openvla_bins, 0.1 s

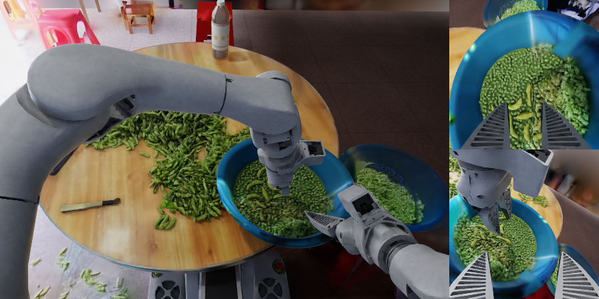R 253 122 676, -6 -17 98, 86 -51 -3, 119. L 162 91 803, 21 40 89, 10 90 -43, 58. Camera 825, 3 -63 -77

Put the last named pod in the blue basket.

128 128 128 128 128 128 252 118 122 115 128 128 128 128
